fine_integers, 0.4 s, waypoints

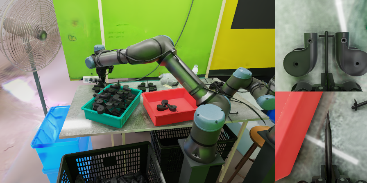R 280 27 19, 24 28 -93, 47 -87 -14, 12. L 681 712 31, 0 0 -100, -98 22 0, 5. Camera -499 608 644, 86 -13 -50, -14 -99 1
27981,2720,1876,-28096,-6801,-4478,1235,68055,71213,3099,19605,-24492,14,490

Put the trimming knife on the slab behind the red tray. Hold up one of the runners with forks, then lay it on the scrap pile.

31074,3487,13522,-27882,-7312,-4412,47,67102,68922,17773,20380,-23275,170,0
